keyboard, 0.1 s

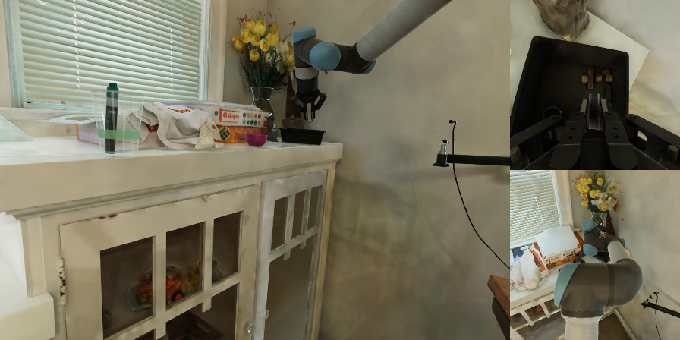R 204 -27 1093, 23 86 46, 97 -19 -14, 13. Camera 466, 1 17 98, 100 -6 0

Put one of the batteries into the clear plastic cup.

> a13 r7 s24 k2 q5 x13
